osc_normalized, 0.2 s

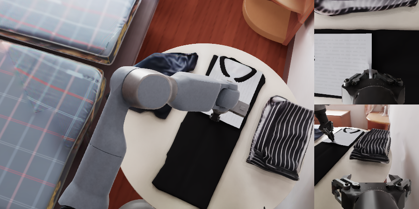R 299 -329 110, 78 22 -58, 27 -96 0, 103. L 559 -11 38, 14 -4 -99, -99 1 -15, 8. Camera 93 42 1187, 33 15 -93, 42 -91 0

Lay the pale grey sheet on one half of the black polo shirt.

[0.000, 0.000, 0.000, 0.000, 0.000, 0.000, -1.00, 0.000, 0.001, -0.013, -0.002, 0.005, 0.000, 1.00]
